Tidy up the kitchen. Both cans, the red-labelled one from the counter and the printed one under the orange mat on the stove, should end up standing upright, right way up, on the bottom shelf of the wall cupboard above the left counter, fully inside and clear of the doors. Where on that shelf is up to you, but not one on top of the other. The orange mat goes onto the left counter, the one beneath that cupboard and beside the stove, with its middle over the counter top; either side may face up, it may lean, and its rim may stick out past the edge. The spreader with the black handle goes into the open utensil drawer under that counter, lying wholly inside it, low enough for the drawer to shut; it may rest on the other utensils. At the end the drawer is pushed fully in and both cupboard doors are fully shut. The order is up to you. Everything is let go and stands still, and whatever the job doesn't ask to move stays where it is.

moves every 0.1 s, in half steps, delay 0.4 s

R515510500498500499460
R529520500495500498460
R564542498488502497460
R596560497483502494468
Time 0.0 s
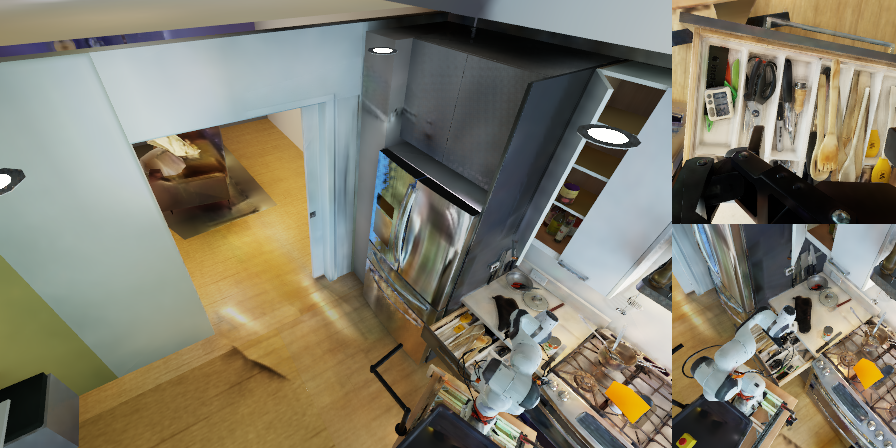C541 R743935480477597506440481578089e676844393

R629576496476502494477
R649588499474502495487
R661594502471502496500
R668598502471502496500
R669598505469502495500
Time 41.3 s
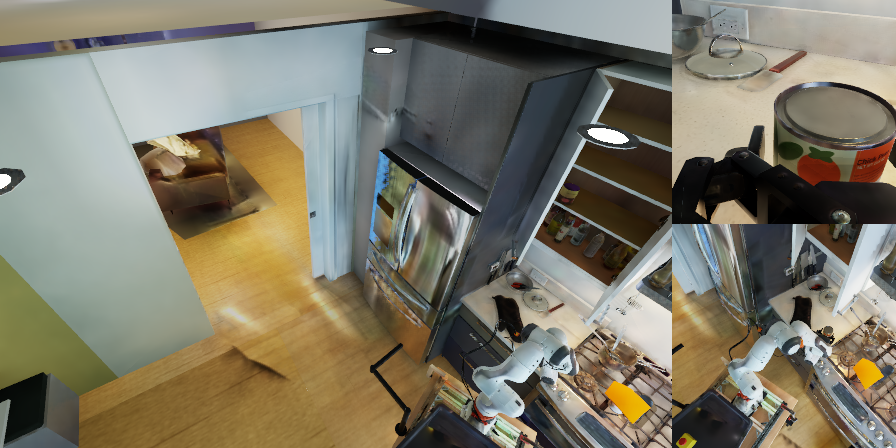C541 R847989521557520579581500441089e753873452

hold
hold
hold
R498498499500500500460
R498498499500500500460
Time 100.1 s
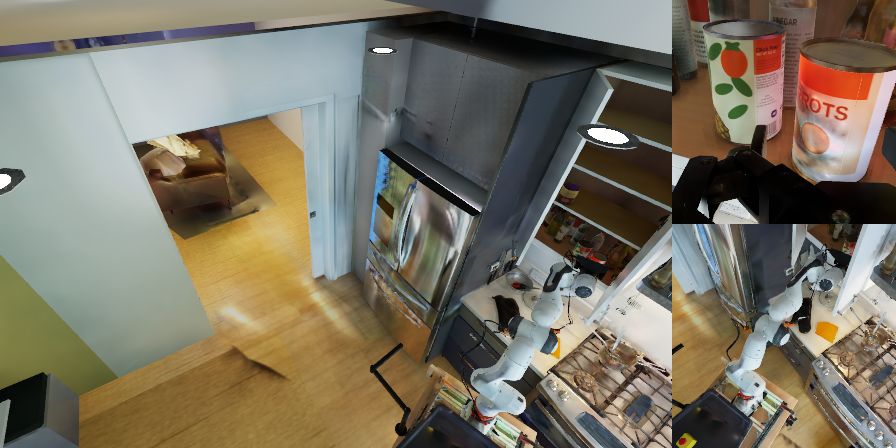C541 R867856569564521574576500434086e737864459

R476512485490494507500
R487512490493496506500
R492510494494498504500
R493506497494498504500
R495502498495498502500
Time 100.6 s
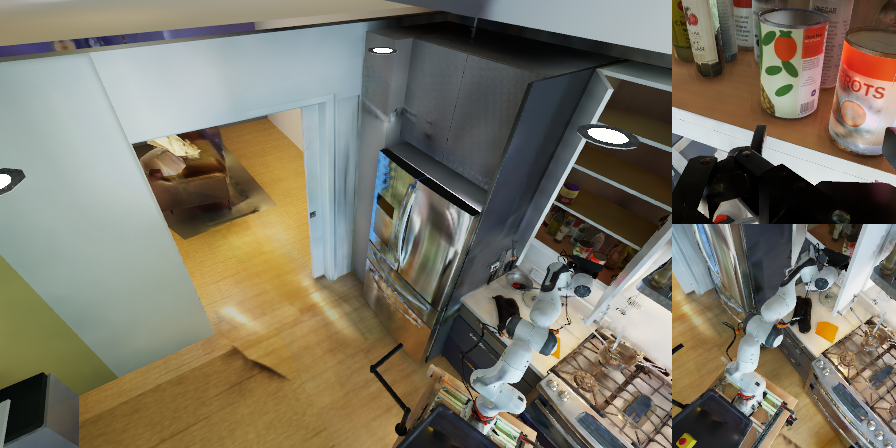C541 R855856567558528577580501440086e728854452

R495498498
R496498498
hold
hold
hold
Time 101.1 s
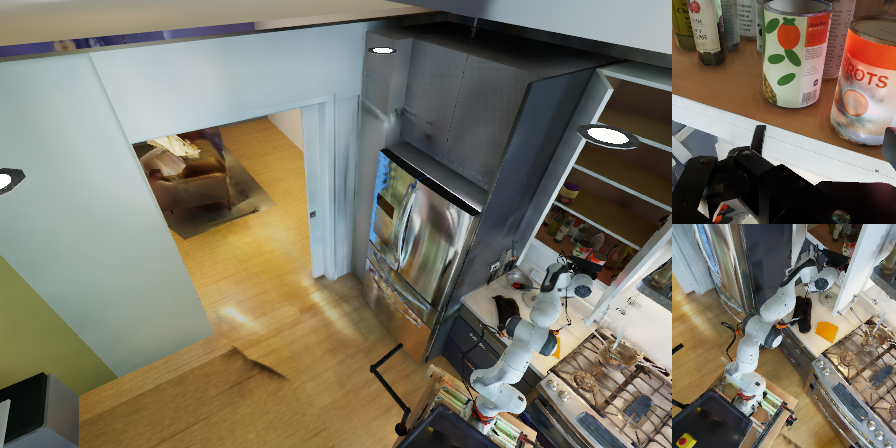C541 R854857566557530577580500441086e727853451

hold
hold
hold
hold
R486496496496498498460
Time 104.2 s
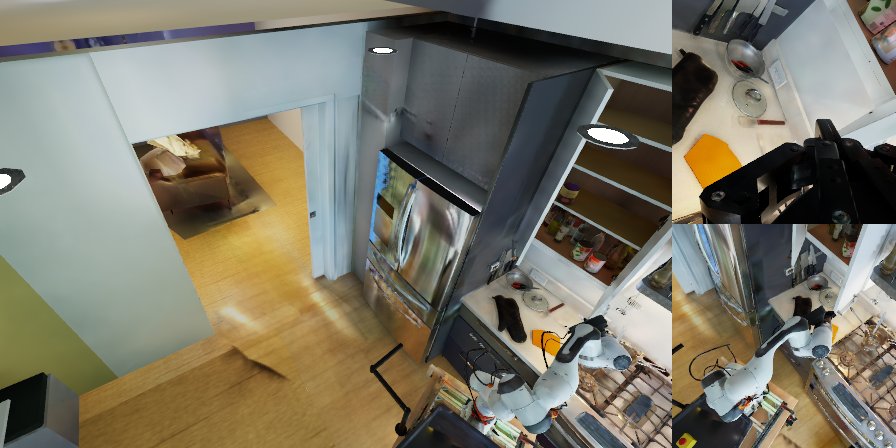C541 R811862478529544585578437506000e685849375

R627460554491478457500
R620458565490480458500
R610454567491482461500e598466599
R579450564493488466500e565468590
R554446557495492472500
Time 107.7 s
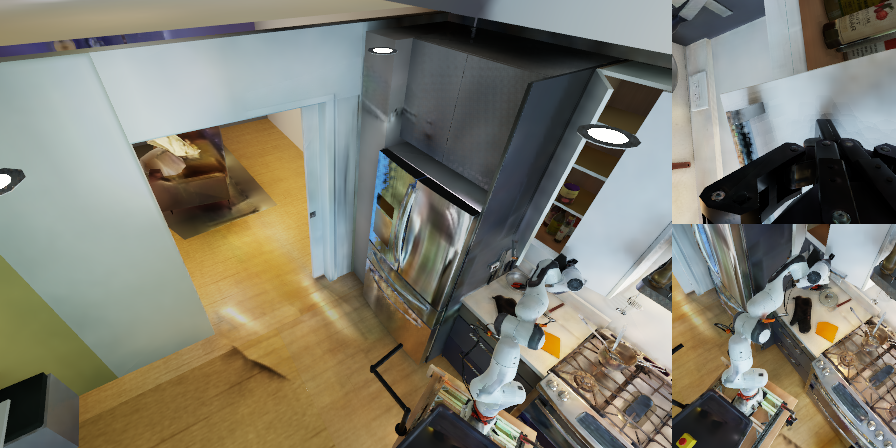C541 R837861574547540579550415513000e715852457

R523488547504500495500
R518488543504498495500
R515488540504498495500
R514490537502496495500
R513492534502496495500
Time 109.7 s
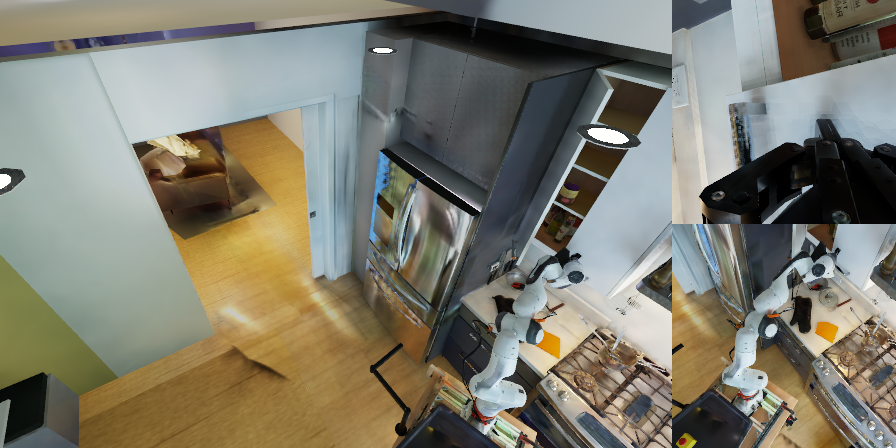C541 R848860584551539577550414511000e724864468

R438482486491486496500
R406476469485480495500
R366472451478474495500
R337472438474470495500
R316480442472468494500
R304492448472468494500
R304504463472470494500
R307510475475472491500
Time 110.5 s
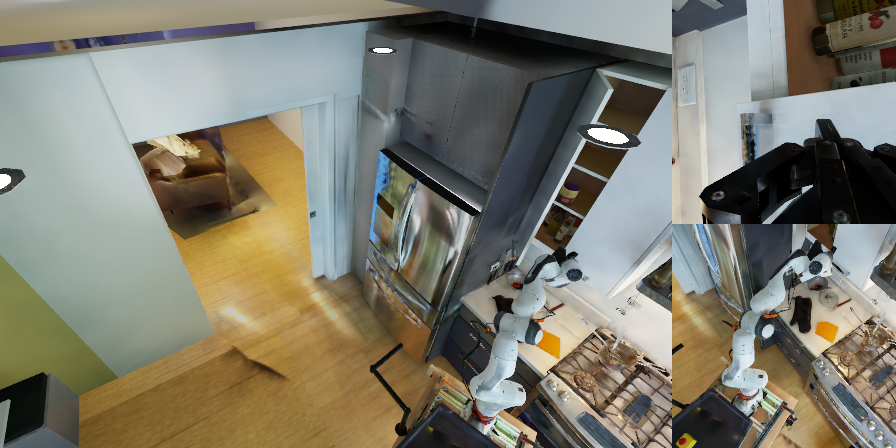C541 R841857583549542577547413518000e720860466

R312508489479474488500
R317504497482476487500
R319502507485476485500
R318498515485478480500
R333502526484482477500
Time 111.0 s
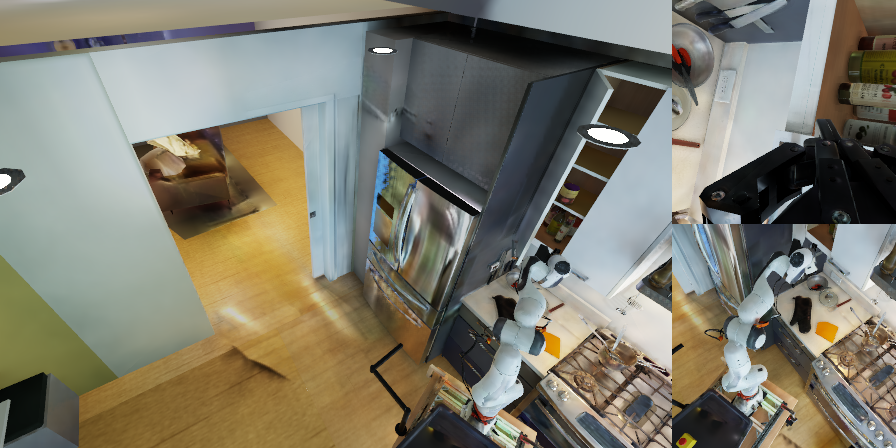C541 R811851576542554573536416540000e707844446

R350508536485486474500
R383516551487494470500
R410526560489500466500
R442530571490506463500
R467530579491508461500
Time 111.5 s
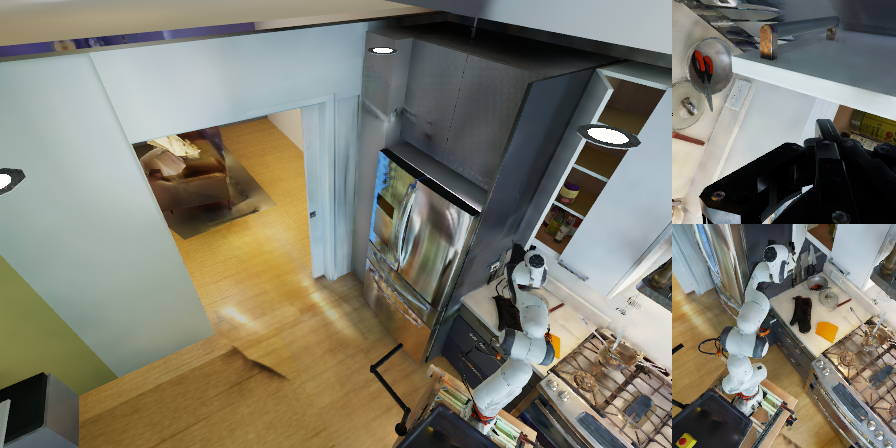C541 R779850580543558569520419555000e707840431

R499524581494512464500
R523514580496512465500
R548506570498512471500
R563498561500510471500
R568490539502506477500
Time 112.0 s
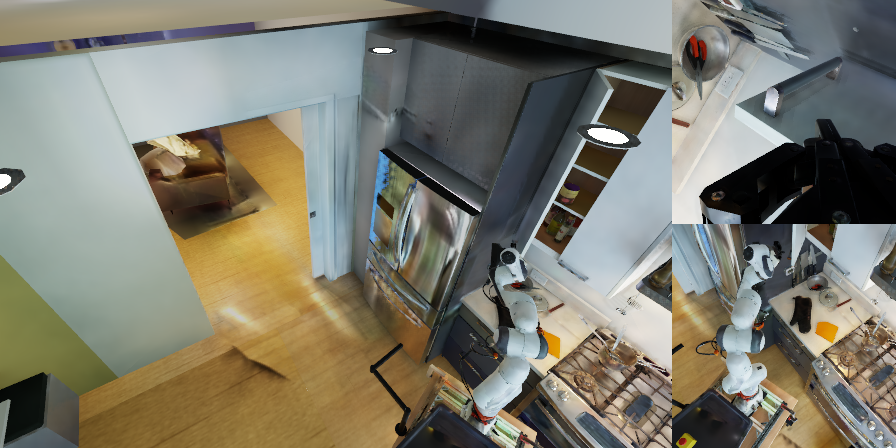C541 R765856590555554564506421561000e703841436

R564484524502502481500
R562480508502496486500
R561478496502492490500e523504503
R577480489501490492500e529502500
R591482483501488494500
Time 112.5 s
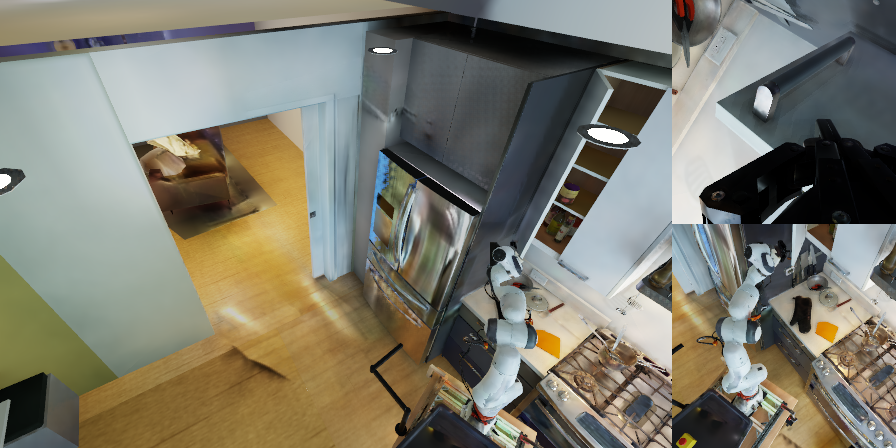C541 R777862598568548556502422563000e701845450

R601482486501486494500
R604486492500484496500
R602488506499484493500
R600488521499484493500
R590488534500484491500
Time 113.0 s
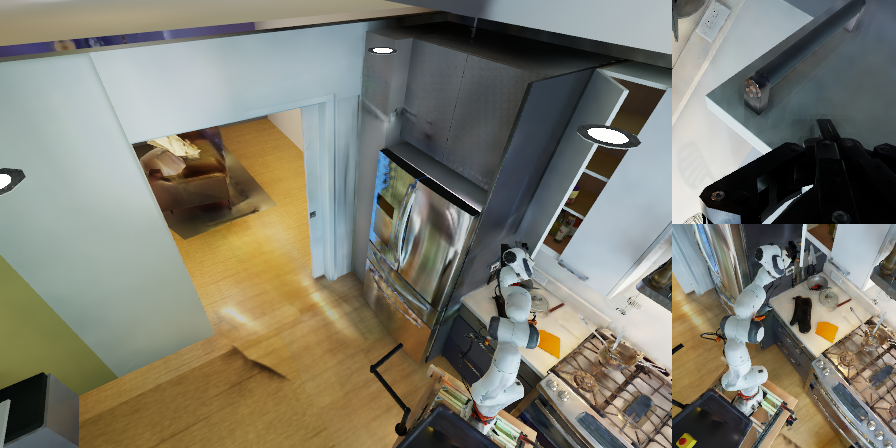C541 R794861594570545556501421562000e705847452

R584486542500486491500
R577484548500486491500
R575482553501486492500
R566482554501488492500
R558482552500490491500
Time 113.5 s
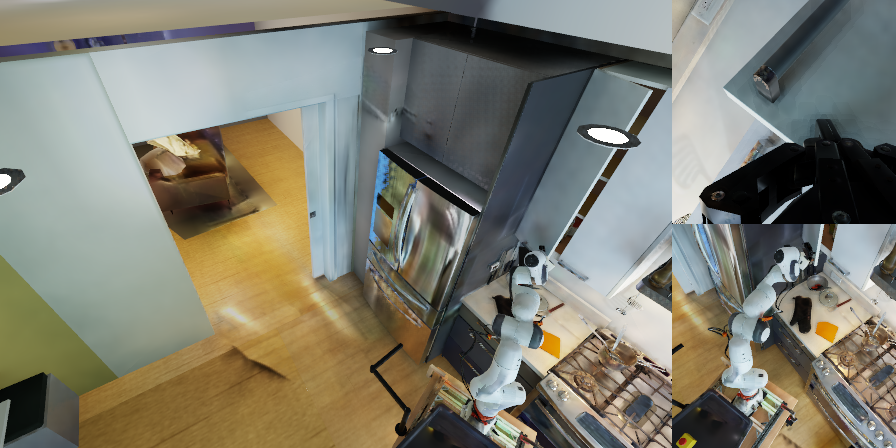C541 R816861590567546558500422562000e713851456

R542482547499490493500
R528482545499490493500
R519482541499490493500
R513482539499490493500
R506482536501490494500
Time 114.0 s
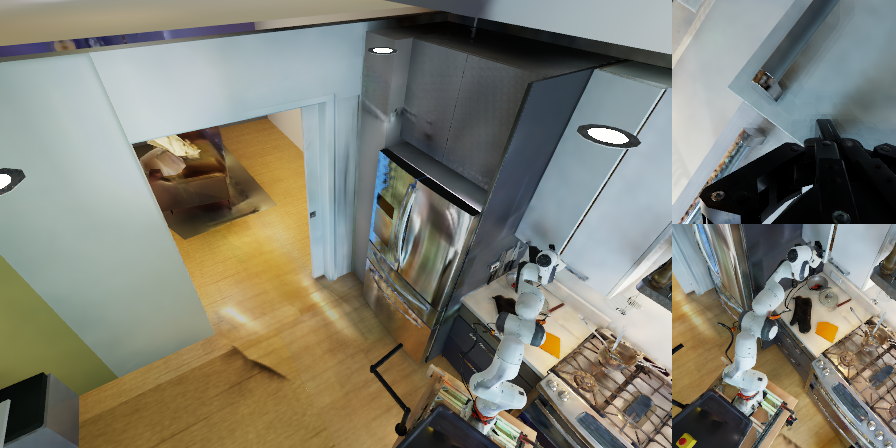C541 R832861594565545561497421562000e722859464

R502482534501490494500
R497482531498490495500
R495482531498492495500
R493482530498492495500
R491484529501492494500
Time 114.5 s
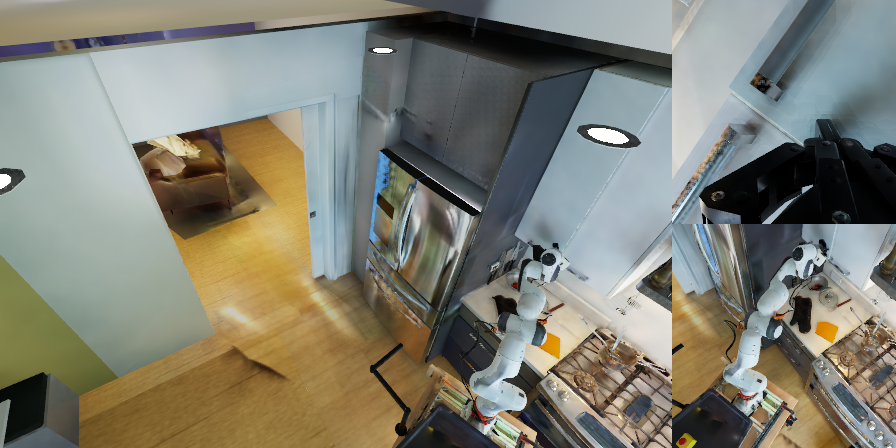C541 R838861597565545561496421562000e729866468

R500500500500500500500
hold
hold
hold
hold
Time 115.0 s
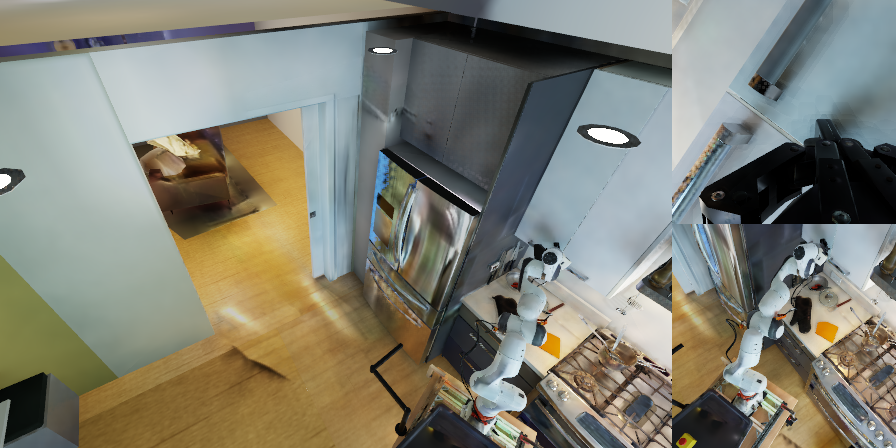C541 R839861598565546561497421562000e731869470

R487502490
R476502480498496499500
R451504463497494501500
R424500449497492503500
R399498437496488505500
R379500427494486504500
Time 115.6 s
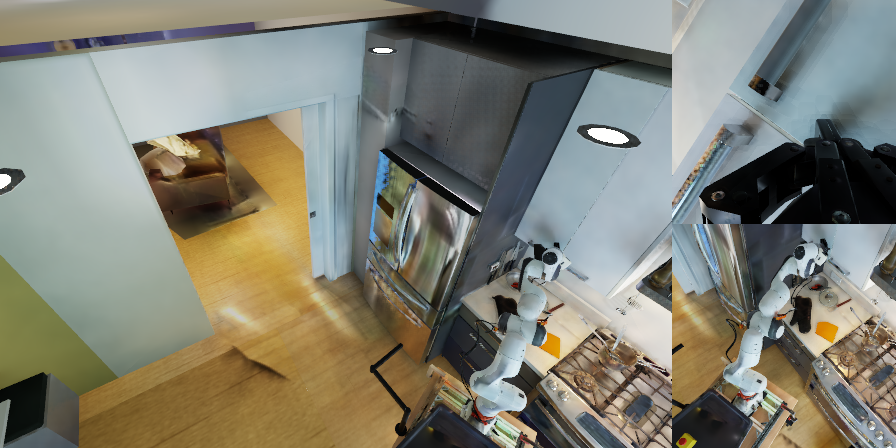C541 R840862597564546561498421561000e730868469

R372504419493486506500
R371510416493484506500
R378512419494486504500
R388514426495486502500
R406512441497488501500
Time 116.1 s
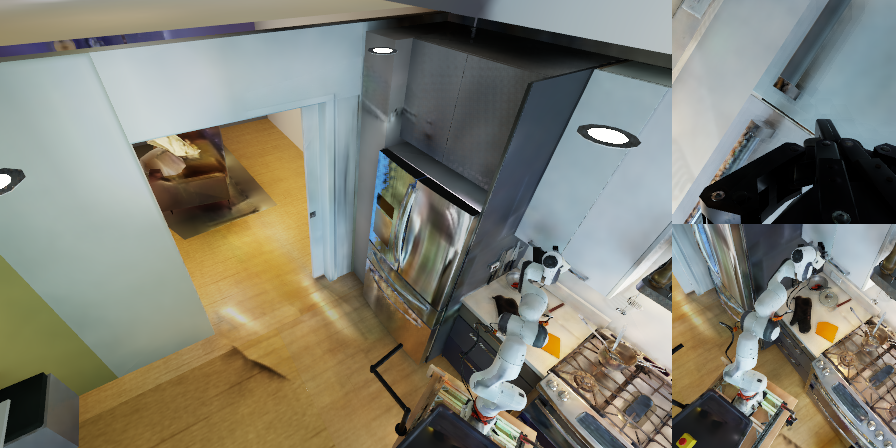C541 R834862591562548562500421561000e724859462

R422510454497490501500
R441506469501492498500
R455502482502492496500
R465500491502494496500
R471496496500494496500
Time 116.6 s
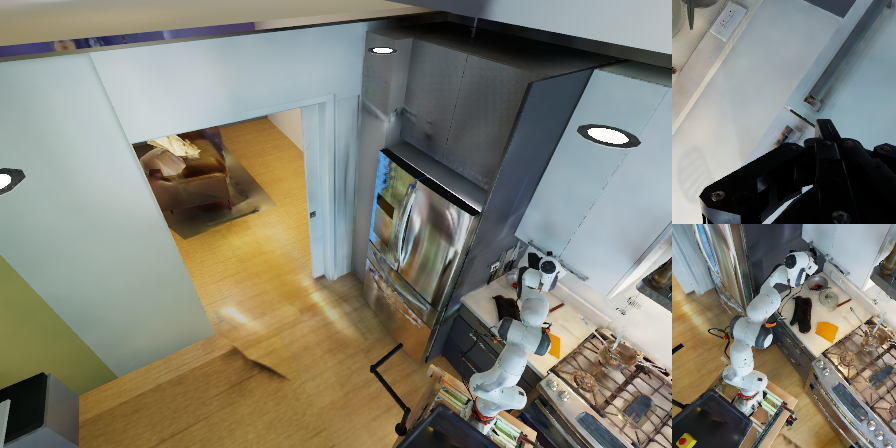C541 R818863579556553563501423564000e714846446

R472494499501494494500
R471492500501494494500
R477492498500494496500
R484494497
R494496495
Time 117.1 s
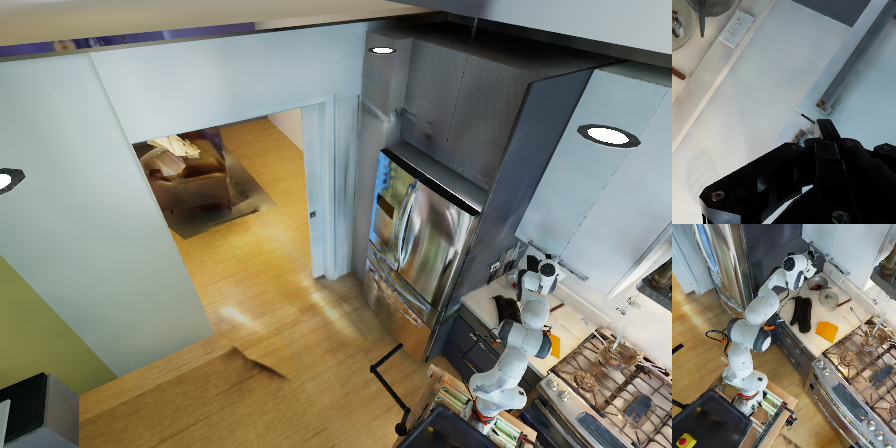C541 R815865576555554563502423564000e712844442

hold
hold
R503502503
R502500505
R502500505
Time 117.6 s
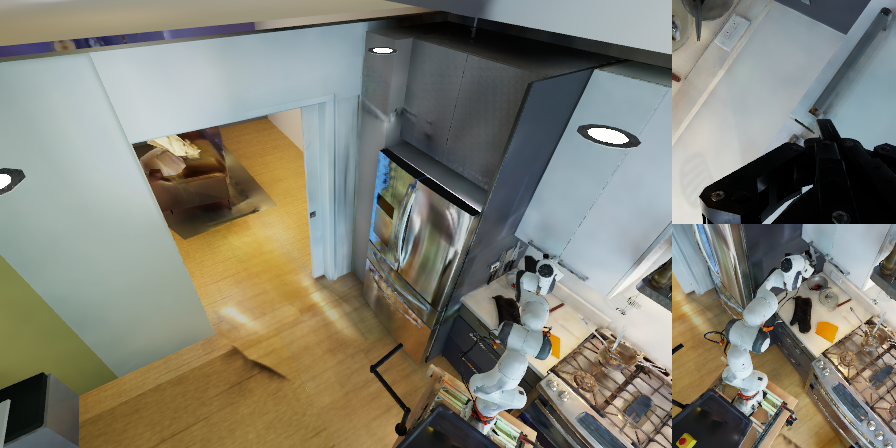C541 R811864576554553565499423564000e711843440

R502498505
R505498504
R505498504
R505498504
R505498504
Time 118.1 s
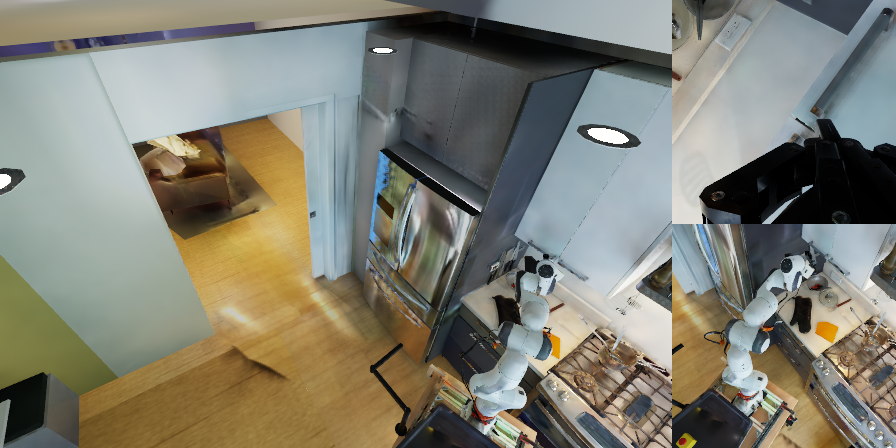C541 R811864575554553565498423564000e711843439

R505498504
R505498504
R505498504
R505498504
R503500503
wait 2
R500500500502500501540
R500500500502500501540
R500500500502500501540
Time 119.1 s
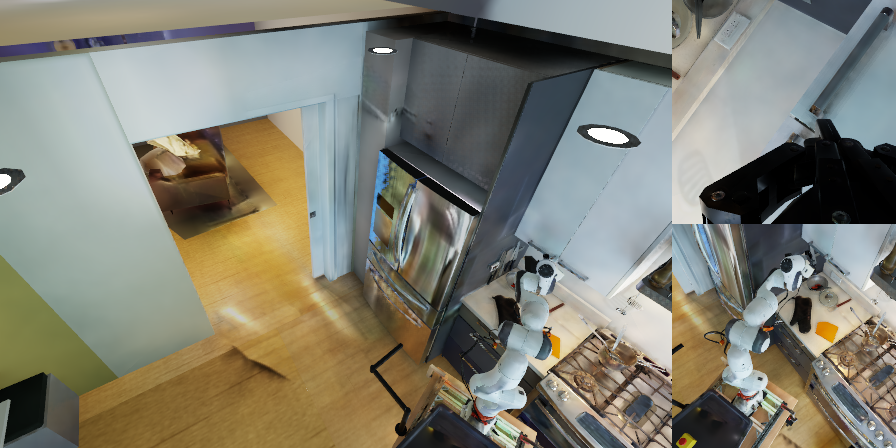C541 R811864575555553565497424564000e711843440

R500500500502500501540
R500500500500500500540
R500500500500500500540
R498500499500500500540
R498500499500500500540
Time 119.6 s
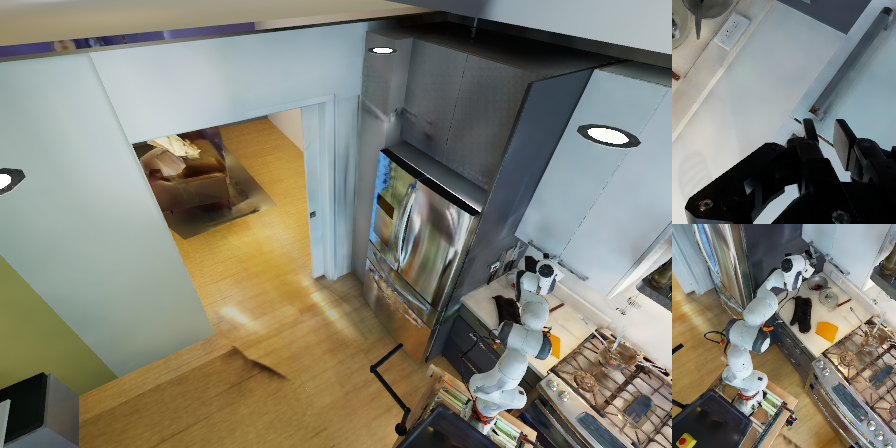C541 R812864576554553565498423564025e711843440

R498500499500500500533
R498500499500500500524
R498500499500500500515
R498500499500500500506
hold
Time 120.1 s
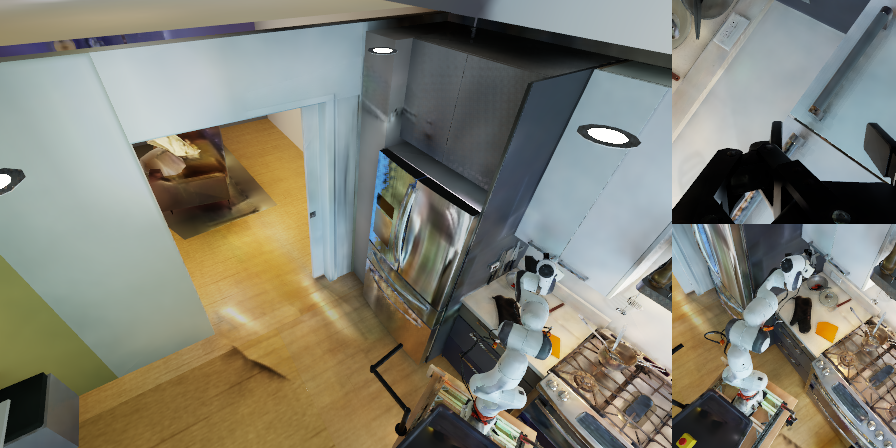C541 R812864576554553565498423564069e711843440

hold
hold
hold
hold
hold
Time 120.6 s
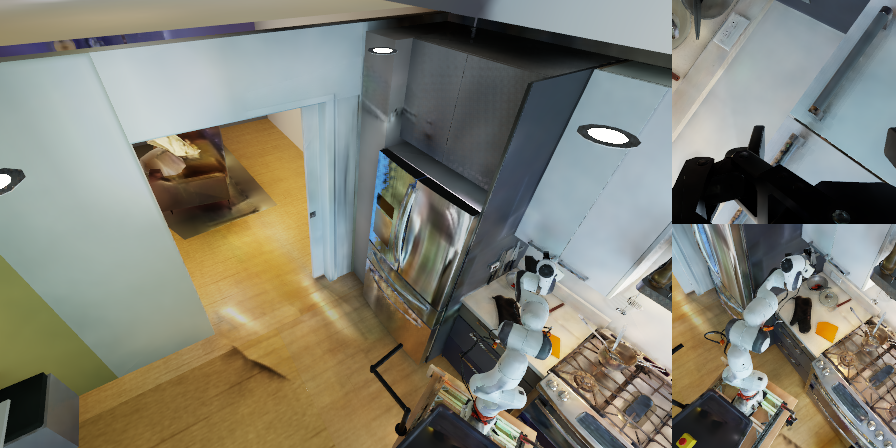C541 R812864576554553565498423564089e711843440

hold
hold
hold
hold
hold
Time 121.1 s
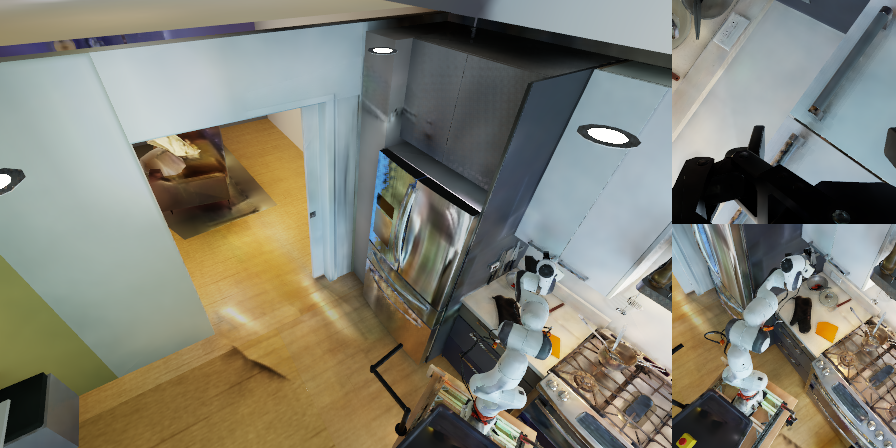C541 R812864576554553565498423564089e711843440

hold
hold
hold
hold
hold
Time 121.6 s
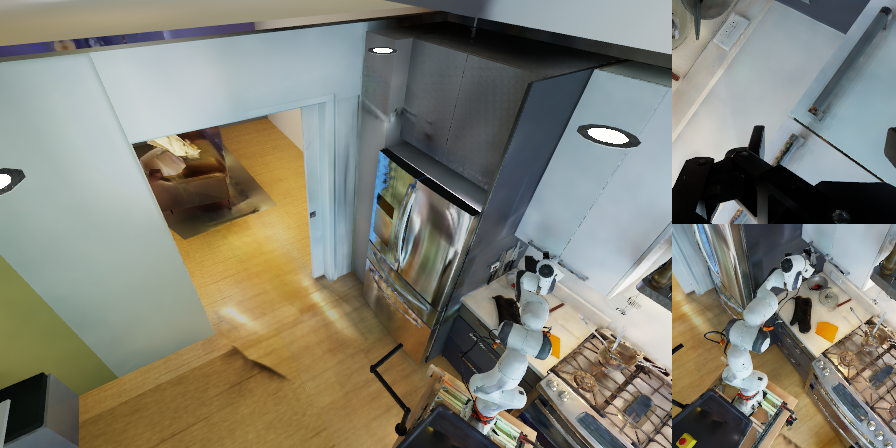C541 R811864576554553565498423564089e711843440

done
